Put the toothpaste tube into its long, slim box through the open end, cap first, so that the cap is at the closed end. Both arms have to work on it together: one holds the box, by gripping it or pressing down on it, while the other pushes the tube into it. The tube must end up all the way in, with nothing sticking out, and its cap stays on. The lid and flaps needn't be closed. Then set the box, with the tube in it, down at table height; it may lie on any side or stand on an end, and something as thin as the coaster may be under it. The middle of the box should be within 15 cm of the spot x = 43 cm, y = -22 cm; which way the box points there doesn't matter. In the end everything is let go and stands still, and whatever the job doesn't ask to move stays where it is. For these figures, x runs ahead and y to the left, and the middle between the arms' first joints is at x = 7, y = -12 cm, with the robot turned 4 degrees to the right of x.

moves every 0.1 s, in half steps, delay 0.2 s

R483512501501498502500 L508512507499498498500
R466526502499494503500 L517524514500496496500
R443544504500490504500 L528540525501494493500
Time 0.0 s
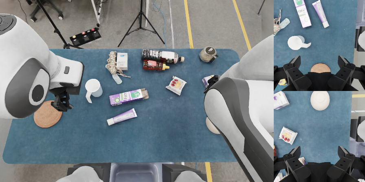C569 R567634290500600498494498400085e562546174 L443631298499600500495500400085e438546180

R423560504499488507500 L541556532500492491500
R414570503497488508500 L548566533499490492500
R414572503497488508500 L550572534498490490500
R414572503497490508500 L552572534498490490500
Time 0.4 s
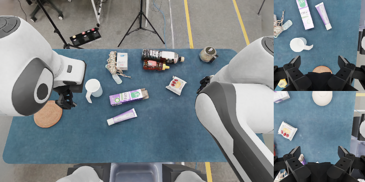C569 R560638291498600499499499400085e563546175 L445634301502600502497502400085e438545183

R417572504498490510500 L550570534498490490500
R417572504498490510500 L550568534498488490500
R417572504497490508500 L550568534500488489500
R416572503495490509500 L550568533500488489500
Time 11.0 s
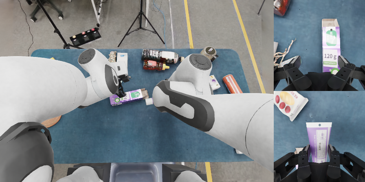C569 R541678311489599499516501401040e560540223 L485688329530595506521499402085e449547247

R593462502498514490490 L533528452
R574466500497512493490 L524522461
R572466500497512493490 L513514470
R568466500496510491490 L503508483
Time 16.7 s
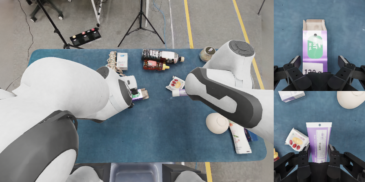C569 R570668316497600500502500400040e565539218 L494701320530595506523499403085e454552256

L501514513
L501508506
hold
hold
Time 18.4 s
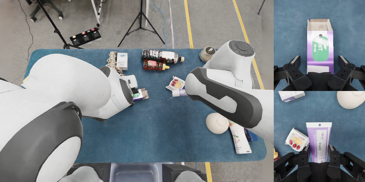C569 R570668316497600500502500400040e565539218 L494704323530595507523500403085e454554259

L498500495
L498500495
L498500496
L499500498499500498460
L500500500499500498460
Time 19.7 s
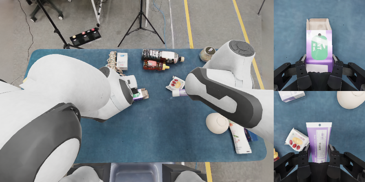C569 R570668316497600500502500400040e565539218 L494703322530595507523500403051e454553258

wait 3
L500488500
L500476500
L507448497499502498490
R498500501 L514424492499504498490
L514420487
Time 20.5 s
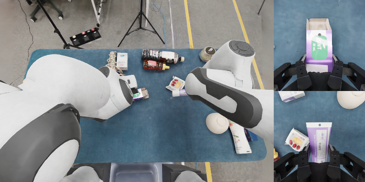C569 R570668316497600500502500400040e565539218 L494702323530595508522501403051e454553257

R489500500 L525416478497508499490
R483502501 L538420468497512497490
R478502501 L545426464497516497490
R482502499 L533450470497510499490
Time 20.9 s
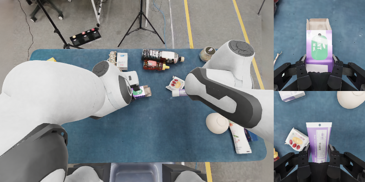C569 R570668316497600500503500400040e565539218 L498691322532594507518501402051e452548249

R478502499 L532462473497510499490
R476504500 L530472474497510499490
R473504499 L532476475497510499490
R473504499 L531478477497510499490
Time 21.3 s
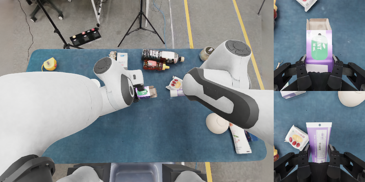C569 R567668316497600500504500400040e565539218 L503683319535593505512501401051e452545241

R475504498 L528480479497510499490
R479504498 L520482482498508501490
R481502497 L518484486498508501490
R482502499 L516486486498508501490
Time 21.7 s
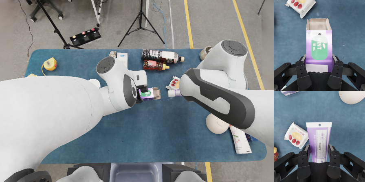C569 R565668316497600500504500400040e564539218 L508680316537593503508500400051e452544239

R481502497 L518486486498508501490
R481504497 L518486486500508500490
R484504498 L517488488500506500490
R486504498 L513490490
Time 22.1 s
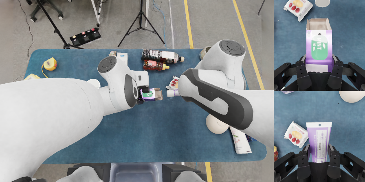C569 R563668316497600500504500400040e564539218 L510679315537593502504500400051e451543237

R488502499 L509494491
R490502498 L505496491
R490502498 L503496492
R490502498 L503496492
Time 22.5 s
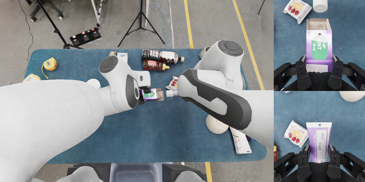C569 R563668316497600500504500400040e564539218 L511678315538593502503501400051e451543236

R492502497 L504496494
R495502498 L504496494
R500502496
R503502497
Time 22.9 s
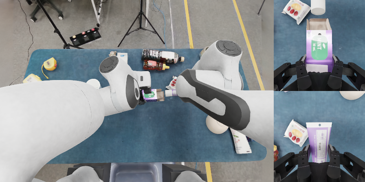C569 R561668316497600500503500400040e564539218 L511678314538593502503501400051e451543236

R505502498 L496500502
R505500498 L496502502
hold
hold
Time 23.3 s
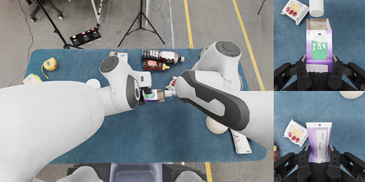C569 R561669316497600500502500400040e564539218 L511677314537593501501501400051e451543236

hold
hold
hold
hold
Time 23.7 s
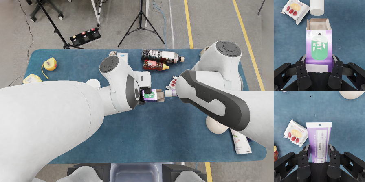C569 R561669316497600500502500400040e564539218 L511677313537593501502500400051e451543236

hold
R493502499
R484506498
R472518497
R463528497
R460528498
R458524499
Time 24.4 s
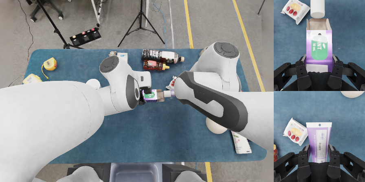C569 R560670315497600500503500400040e564539218 L511677313537593501502500400051e451543236

R457516502
R455510503
R452506502
R451504502
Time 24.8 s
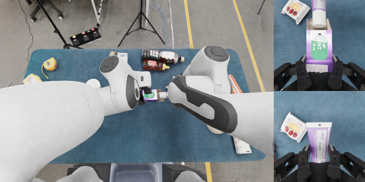C569 R554672315498600500504500400040e563540220 L511677313537593501502500400051e451543236

R452504502499504503490
R455506503498504505490
R458514504499506512490
R460518505499506518490
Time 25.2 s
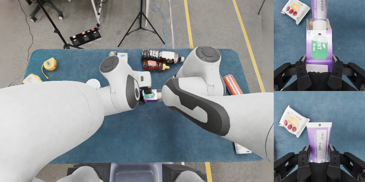C569 R548672314497600500504501400040e562540220 L511677313537593501502500400051e451543236

R461520506498502521490
R465520505499500518490
R474516505499498513490
R476516504499498513490
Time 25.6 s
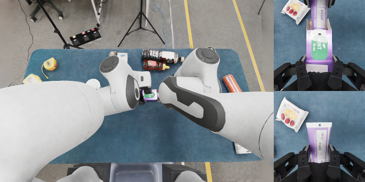C569 R543674314490600500501500400040e561540222 L511677313537593501502500400051e451543236

R476516504499498513490
R476516504498500514490
R478514505499500513490
R483510506500498509490
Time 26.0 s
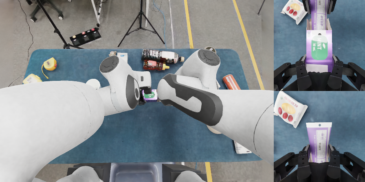C569 R540676314484599500501500400040e561540223 L511677313537593501502500400051e451543236

R488508508501498506490
R490506507
R492504506
R492506506
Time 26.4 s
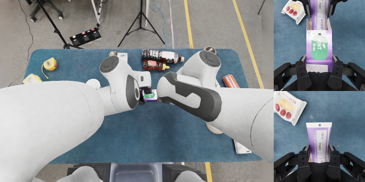C569 R539677314481598500501500400040e561540224 L511677313537593501502500400051e451543236

R494504505
R494504505
R496502506
R496500506
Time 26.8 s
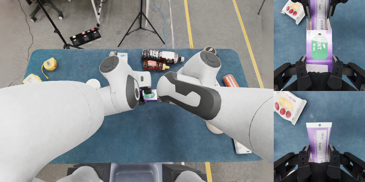C569 R539677314480598500502500400040e561541225 L511677313537593501502500400051e451543236

R497500503
hold
hold
hold
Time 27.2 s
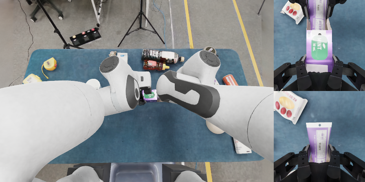C569 R538677315480598500502501400040e560541226 L511678313537593501502500400051e451543236

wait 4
R502498499498500501522
R502498499498500501522
R502498499498500501522
R503500497498500501516
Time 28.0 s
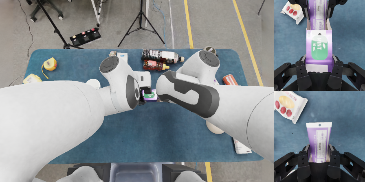C569 R538677315480598500502501400043e560541226 L511677313537593501502500400051e452543236

R503500497497500499507
R503500497
R503500497
R503500497
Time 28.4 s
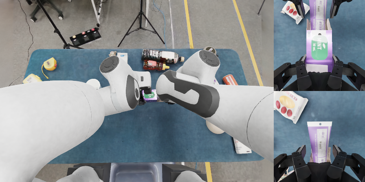C569 R538677315479598500502501400062e560541226 L511678313537593501502500400051e452543236

hold
hold
hold
hold
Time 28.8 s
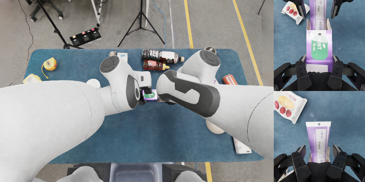C569 R538677315479598499502500400062e560541226 L511677314537593501502500400051e452543236

hold
hold
hold
hold
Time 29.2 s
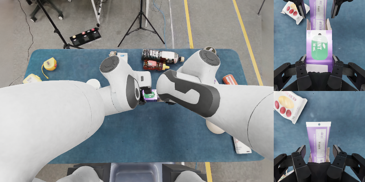C569 R538677315480598499502500400062e560541226 L511677314537593501502500400052e452543236

hold
R513502501500502504500
R527504501501500508500
R554508504501500517500
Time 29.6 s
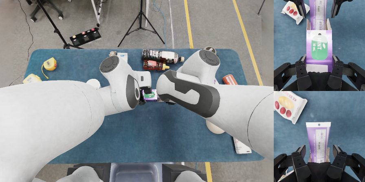C569 R538677314480598499502500400062e561541226 L511677314537593501502500400052e452543236

R576514503502498523500
R565514504501498522500
R572516505501498522500
R572516509502496525500
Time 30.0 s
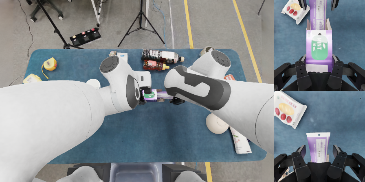C569 R546678314474597499501499400062e562541227 L511677314537593501502500400052e452543236

R551512510503496521500
R545512513504496518500
R538512511503498516500
R522512510503498516500
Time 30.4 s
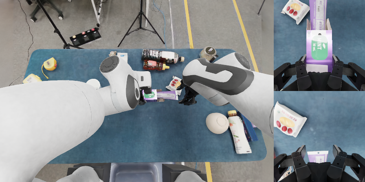C569 R556679314465594498502499400062e565542229 L511677314537593501502500400052e452543236

R515512509503498516500
R506510508504498514460
R501508508504498509460
R497506508503498507460
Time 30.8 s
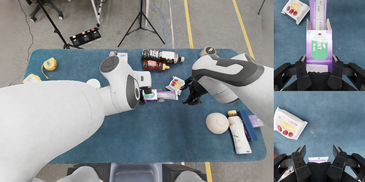C569 R560680315459591498502498400061e566542232 L511677314537593501502500400052e452543236

R494504507504498505460
R484504507504500505461
R470504507505500506470
R456502504503500512480
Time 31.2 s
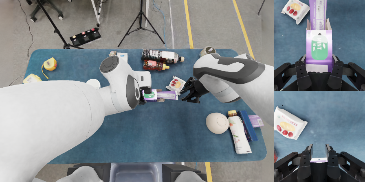C569 R560681315458591497503498400025e566543233 L511677314537593501502500400052e452543236

R444500503504498518490
R440500503504498524500
R438500504504498529500
R434500505503498531500
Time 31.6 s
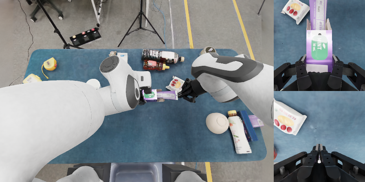C569 R555680315453588497502498400001e566543233 L511677314537593501502500400052e452543236

R433500506504500533499
R429496508503500531499
R429492508504500529499
R429490508505500522499
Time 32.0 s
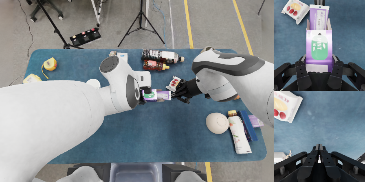C569 R544679314439579497503498400001e565543235 L511677314537593501502500400052e452543236

R433492508506500517499
R449494508506500513499
R455498507506500508499
R461500506506500504499
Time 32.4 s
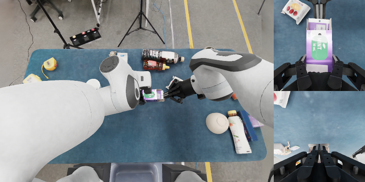C569 R535677314432573496503497400001e565544236 L511677314537593501502500400052e452543236

R466502507506500504499
R468502508505502502499
R475504507505502502499
R477504508507504501499
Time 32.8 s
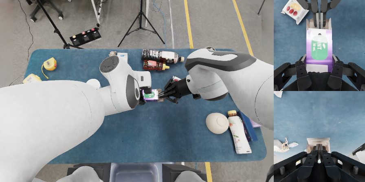C569 R530676314431572495504497400001e564544236 L511677314537593501502500400052e452543236

R477506508506504499499
R477506508506504499499
R481506506505504498499
R488508508505504498499
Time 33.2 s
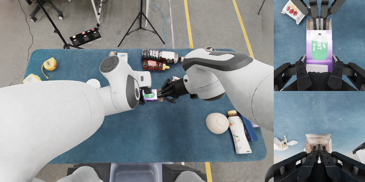C569 R527676313430571495505498400001e563544236 L511677314537593501502500400052e452543236

R494508507505504498499
R495508509505504498499
R495508509505504498499
R495508509505504498499
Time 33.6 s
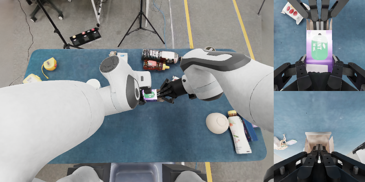C569 R526676313430571495505498400001e563544236 L511677314537593501502500400052e452543236

R496508506504504498499
R498506501
R499504498
hold
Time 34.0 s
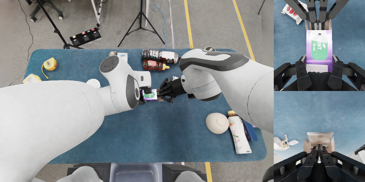C569 R525676315431572497503499400001e562544236 L511677314537593501502500400052e452543236

R503502497
R503500497
R503500497
R504500498
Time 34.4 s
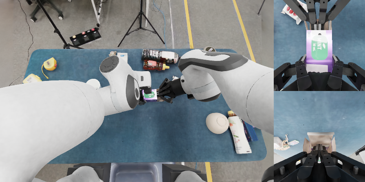C569 R525677315431572498503500400001e562544236 L511677314537593501502500400052e451543236

R504500498
hold
hold
hold
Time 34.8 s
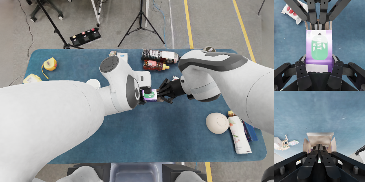C569 R525677314431572498503500400001e562544236 L511677314537593501502500400052e452543236

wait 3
R522496501
R545492502
R571486503 L500514500
R589478502 L500530500499500503490
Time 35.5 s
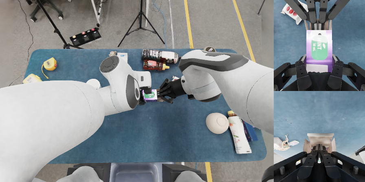C569 R527677315431572499502500400001e563544236 L511677314537593501502500400052e452543236

R591472503 L498540501
R588464505501498502540 L500568504500500504490
R579460504501498502540 L500588509501500506490
R567460503501496502540 L503596512503498507490
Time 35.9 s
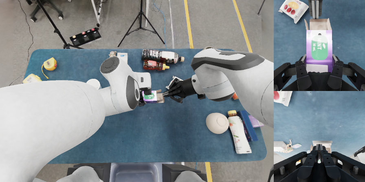C569 R538676315431572499502500400003e565544236 L511679312537593500502499400052e452543237

R546466499498496501540 L507580515502498505490
R534472498498496501540 L510570517
R525478498498496501540 L514560522503498503490
R523480497498496501540 L513554525
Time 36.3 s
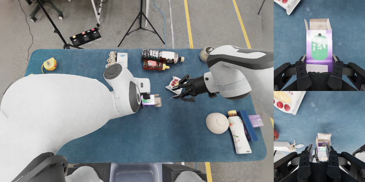C569 R549672316431572500501501400041e568543234 L509691311533594498501498400052e455547245

R521482497497496499534 L512550523
R521482497497496499525 L512544521505498502490
R519482498498496501516 L511540519
R516482497498498501506 L511536519
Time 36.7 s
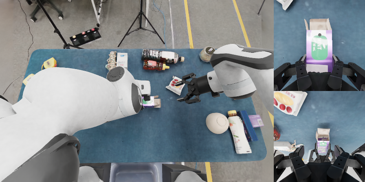C569 R551671316431572500502501400074e568543234 L510696311532595498501498400052e457549250

R514484498 L511530519
R512486497 L510530517
R509486496 L508530518
R507488497 L508528518
